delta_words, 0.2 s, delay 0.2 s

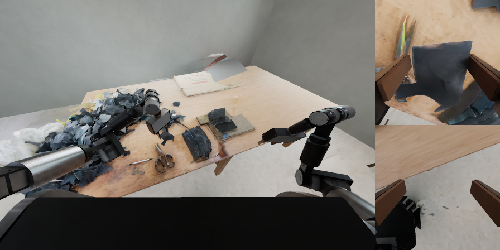R 479 554 344, -1 97 24, 100 2 -1, 74. L -163 559 420, 0 100 0, 58 0 82, 63. Base. Camera 656, 0 75 66, 100 0 0

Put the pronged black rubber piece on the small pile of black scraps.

R right 0 L right 0 close 40 B518491477
